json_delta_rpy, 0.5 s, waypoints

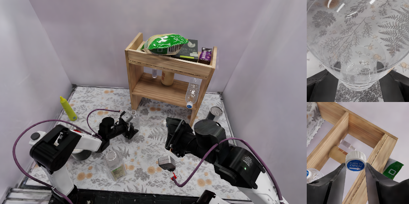R 206 -108 385, 56 70 -45, 2 53 85, 29. L 382 58 72, 64 -72 -28, -75 -67 1, 54. Camera -110 -50 866, 66 1 -75, 4 -100 3

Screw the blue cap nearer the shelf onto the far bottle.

{"right": {"position": {"x": -3.1, "y": -2.1, "z": -11.2}, "rotation": {"roll": -3.6, "pitch": 0.4, "yaw": 2.3}, "grip": 0.00}, "left": {"position": {"x": 0.8, "y": -0.7, "z": 2.6}, "rotation": {"roll": -0.8, "pitch": -0.3, "yaw": -0.2}, "grip": 0.16}}
